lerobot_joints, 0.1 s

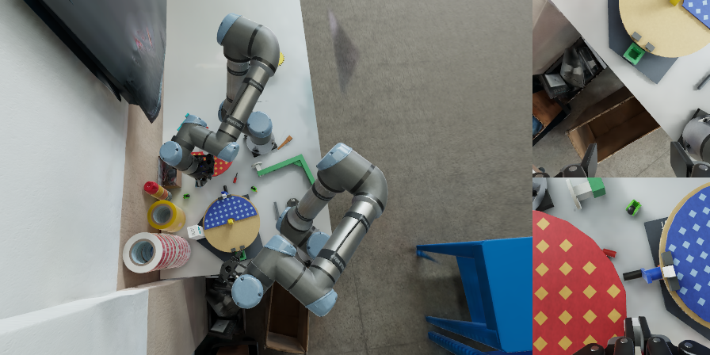R joints -52 -73 -119 -83 101 -123, 315 -168 222, -19 9 -98, 35 94 2, 9. L joints -65 -61 -102 -108 90 85, 296 299 391, 0 -1 -100, -87 -50 1, 66. Camera 219 244 1429, -11 -24 -96, -91 42 0
{"right_j1.pos": -52.4, "right_j2.pos": -73.0, "right_j3.pos": -119.4, "right_j4.pos": -83.1, "right_j5.pos": 100.6, "right_j6.pos": -122.7, "right_grip.pos": 10, "left_j1.pos": -64.5, "left_j2.pos": -60.7, "left_j3.pos": -102.1, "left_j4.pos": -107.6, "left_j5.pos": 90.0, "left_j6.pos": 85.3, "left_grip.pos": 76}

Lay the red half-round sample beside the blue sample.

{"right_j1.pos": -49.4, "right_j2.pos": -74.9, "right_j3.pos": -118.1, "right_j4.pos": -82.4, "right_j5.pos": 100.6, "right_j6.pos": -120.5, "right_grip.pos": 0, "left_j1.pos": -64.5, "left_j2.pos": -60.7, "left_j3.pos": -102.1, "left_j4.pos": -107.6, "left_j5.pos": 90.0, "left_j6.pos": 85.3, "left_grip.pos": 76}
